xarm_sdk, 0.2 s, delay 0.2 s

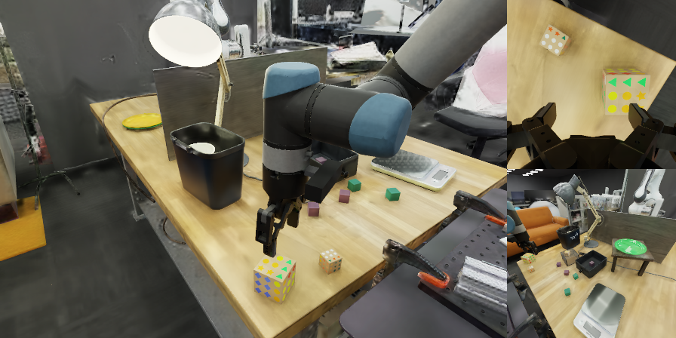R 452 251 81, 1 1 -100, -35 94 1, 85. Camera 136 555 466, 69 -53 -48, -62 -79 -2
arm.set_servo_cartesian([452.3, 251.2, 81.3, 179.7, 1.0, -159.8])
arm.set_gripper_position(848)

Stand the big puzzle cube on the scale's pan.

arm.set_servo_cartesian([425.1, 288.9, 79.0, 179.8, -0.1, -159.2])
arm.set_gripper_position(849)
